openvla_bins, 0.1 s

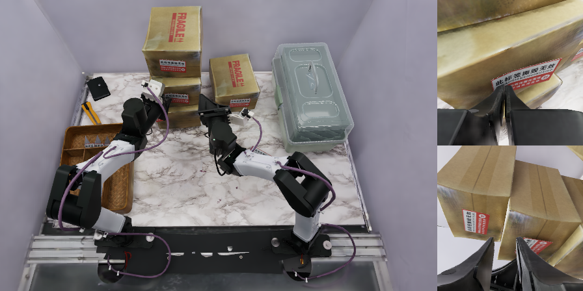R -45 -154 897, -5 -92 38, 18 37 91, 26. L -183 -165 961, 39 -75 53, 92 35 -18, 0. Camera 982, 1 -46 -89

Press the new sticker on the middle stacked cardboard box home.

130 124 119 132 136 122 81 128 128 128 128 128 128 0
